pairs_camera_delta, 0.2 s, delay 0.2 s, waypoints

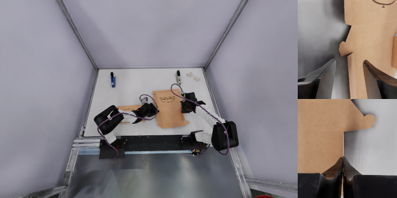R 280 102 978, -12 10 99, 99 -6 13, 2. L 58 106 993, 54 -24 81, 71 -38 -59, 44. Camera 951, 0 -49 -87

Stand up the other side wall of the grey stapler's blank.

R: position x=+15 y=-6 z=+9 rotation rx=+1.6 ry=+5.5 rz=+1.8 grip=-2 | L: position x=+30 y=+27 z=-3 rotation rx=-1.2 ry=-4.7 rz=-2.0 grip=+1
